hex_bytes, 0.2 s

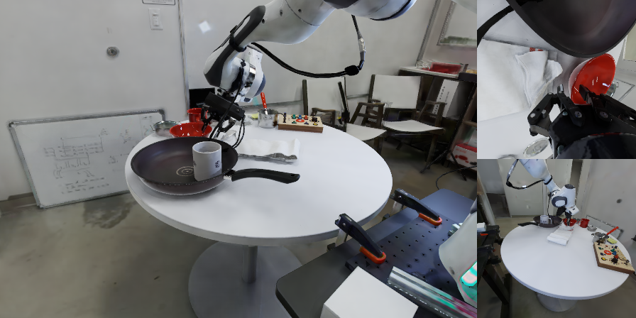R -103 356 913, -43 89 13, -89 -45 10, 44. Camera 402, 1 45 89, 100 -2 0

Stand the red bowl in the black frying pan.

7FB8017FF7F97FF8057F5
